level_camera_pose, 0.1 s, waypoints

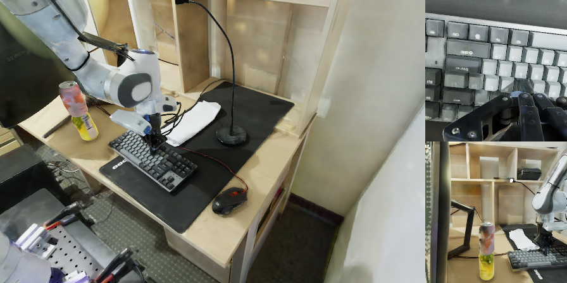R -218 576 615, -7 99 -11, -82 0 57, 0. Camera 624, -1 65 76, 100 1 0
R446644404493599489418500557000

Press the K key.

R443642403493599489418500557000
